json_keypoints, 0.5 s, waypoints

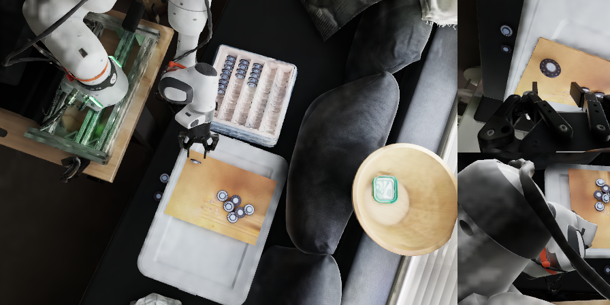R 348 -96 -100, 8 -60 -80, 95 29 -12, 55. Camera 553 -318 1200, -7 20 -98, 94 34 0
{"arm": {"points": [338.4, -23.7, -4.8, 312.9, -106.5, -95.7, 383.7, -84.9, -104.7]}}

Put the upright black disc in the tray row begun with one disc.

{"arm": {"points": [358.7, -67.4, 21.6, 331.3, -133.3, -81.8, 373.8, -75.8, -102.9]}}
